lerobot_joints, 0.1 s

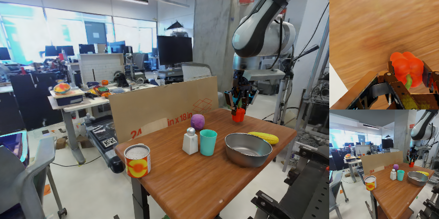R joints -16 36 0 -111 -1 146 5, 596 -171 55, -1 0 -100, 35 94 0, 41. Camera 266 426 293, 77 -54 -34, -57 -82 -1
{"j1.pos": -16.0, "j2.pos": 35.7, "j3.pos": -0.2, "j4.pos": -110.5, "j5.pos": -0.9, "j6.pos": 145.9, "j7.pos": 4.5, "grip.pos": 46}

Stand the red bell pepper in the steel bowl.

{"j1.pos": -16.2, "j2.pos": 32.6, "j3.pos": 0.0, "j4.pos": -111.9, "j5.pos": -0.7, "j6.pos": 144.8, "j7.pos": 4.3, "grip.pos": 2}
